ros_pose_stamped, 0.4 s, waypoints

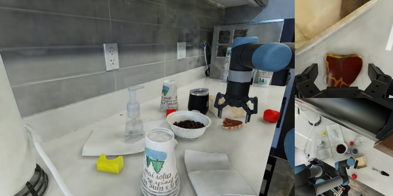R 360 -92 25, 0 0 -100, -93 -35 0, 85. Camera 96 532 317, 76 -57 -32, -61 -79 -3
pose: {position: {x: 0.3601, y: -0.0916, z: 0.0247}, orientation: {x: -0.823, y: 0.568, z: -0.001, w: 0.000}}
gripper: {position: 0.0849}

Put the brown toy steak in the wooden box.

pose: {position: {x: 0.3592, y: -0.0935, z: 0.0146}, orientation: {x: -0.825, y: 0.566, z: 0.001, w: 0.004}}
gripper: {position: 0.0809}
